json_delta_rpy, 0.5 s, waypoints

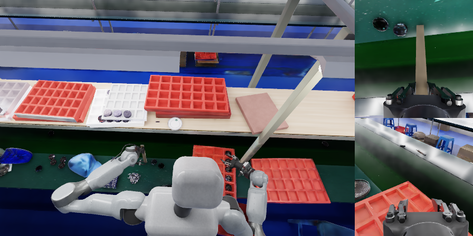R 423 -312 190, 65 55 -53, 70 -70 14, 53. L 454 297 231, 58 -7 -81, 12 99 0, 25. Camera -129 22 1470, 57 2 -82, 4 -100 1

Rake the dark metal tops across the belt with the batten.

{"right": {"position": {"x": 0.0, "y": -0.1, "z": 0.0}, "rotation": {"roll": -0.1, "pitch": 0.0, "yaw": 0.0}}, "left": {"position": {"x": 66.5, "y": -0.8, "z": -16.5}, "rotation": {"roll": 0.1, "pitch": -0.7, "yaw": 0.5}, "grip": 0.00}}
